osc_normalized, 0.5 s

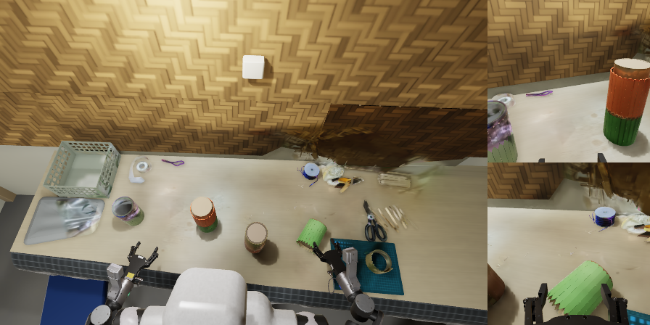R 287 -380 174, 87 27 -42, 25 -96 -12, 70. L 250 330 164, 92 -25 -29, -26 -97 0, 70. Camera 52 -47 1259, 48 0 -88, 3 -100 2

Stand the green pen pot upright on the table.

[-0.080, 0.121, -0.169, 0.473, 0.054, -0.525, -1.00, 0.000, 0.000, 0.000, 0.000, 0.000, 0.000, -1.00]
